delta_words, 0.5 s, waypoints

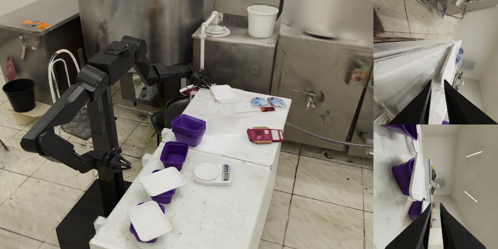R -258 1096 1281, 97 0 -26, 0 -100 -1, 16. L 149 1221 2236, 81 49 -31, 46 -87 -18, 24. Camera 1240, 0 56 83, 100 0 0

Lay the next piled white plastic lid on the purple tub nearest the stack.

R right 1 tipaway 0 open 1 L right 18 up 4 near 12 tipnear 2 cw 1 tipright 5 close 7
